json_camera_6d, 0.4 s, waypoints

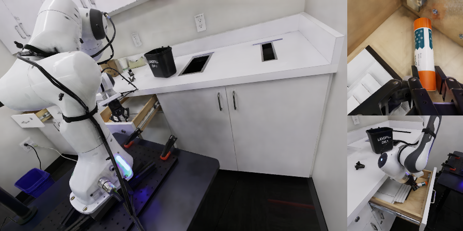R -296 57 1043, 51 85 -9, -86 50 -11, 27. Camera 356, -29 -81 -51
{"arm": {"position": [-0.296, 0.057, 1.043], "rotation": [0.047, -0.130, -0.990, -0.858, 0.503, -0.106], "gripper": 0.027}}

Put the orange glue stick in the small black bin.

{"arm": {"position": [-0.305, 0.047, 1.043], "rotation": [0.051, -0.131, -0.990, -0.858, 0.501, -0.110], "gripper": 0.000}}
